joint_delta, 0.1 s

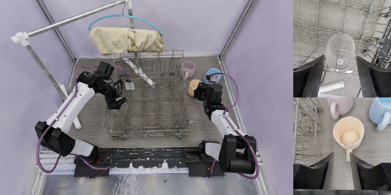R joints -5 66 31 8 -6 8, 348 -308 135, 89 4 -46, -5 -98 -18, 37. L joints -25 82 82 -71 24 51, 245 150 216, 11 -49 -87, -98 -20 -1, 70. Camera -161 -8 953, 50 1 -87, -1 -100 -2

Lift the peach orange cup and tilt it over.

R509506459529540455501 L502480512428494556459
